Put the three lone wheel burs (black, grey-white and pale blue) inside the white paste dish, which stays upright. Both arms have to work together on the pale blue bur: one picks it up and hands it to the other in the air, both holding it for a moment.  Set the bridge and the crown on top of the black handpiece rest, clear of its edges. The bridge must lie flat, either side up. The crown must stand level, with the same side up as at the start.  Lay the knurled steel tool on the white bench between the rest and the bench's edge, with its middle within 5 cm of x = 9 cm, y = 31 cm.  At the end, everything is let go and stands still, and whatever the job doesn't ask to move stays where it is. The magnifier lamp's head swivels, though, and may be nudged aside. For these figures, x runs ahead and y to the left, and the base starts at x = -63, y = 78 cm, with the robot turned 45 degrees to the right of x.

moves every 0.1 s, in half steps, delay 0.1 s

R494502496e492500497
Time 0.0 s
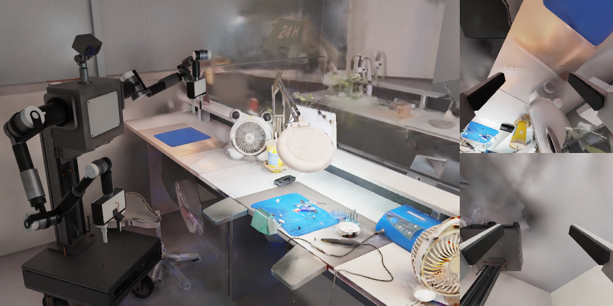C520 R385723624500600500465500406082e321711637 L454654843501600501537499593082e427607922 E500532

R469516480501504504500e469504486
R442530461503506507500e440506474
R415538443501508508500e411504460
R390540427500512511500e383498449
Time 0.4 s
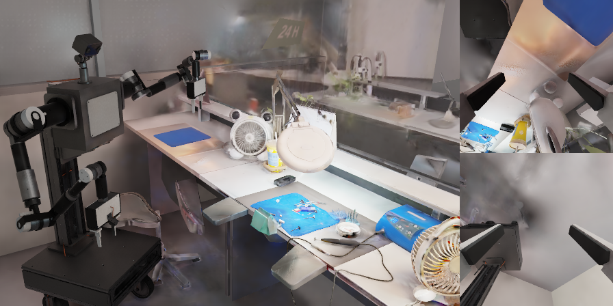C520 R375728617499600501462500408082e310710631 L454654843501600501537499593082e427607922 E500532

R366534415501512513500e363484440
R349522407498510512500e345468434
R339504402494510513500e335446429
R335482403492508514500e333418426
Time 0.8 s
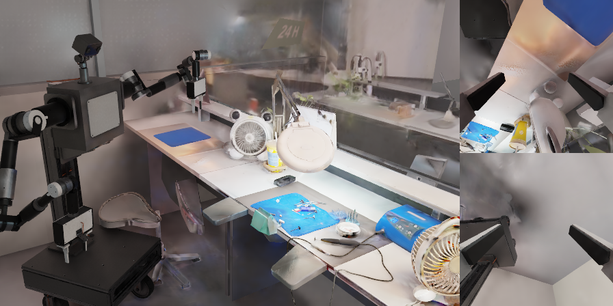C520 R346732598492600500455497411082e281703618 L454654843501600501537499593082e427607922 E500532

R342456405491504514500e338390422
R357432414489500515500e353364422
R381412426489494515500e377340422
R409398443490486517500e405322423
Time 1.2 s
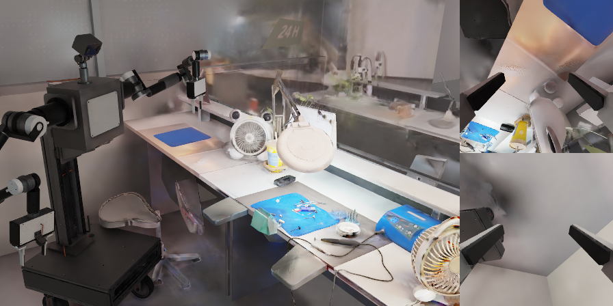C520 R318718581485599494456488411082e252677602 L454654843501600501537499593082e428607922 E500532

R440390461491480516500e441312427
R473392485496476517500e477310432
R503402507498474518500e517316433
R523418530503470518500e547330440
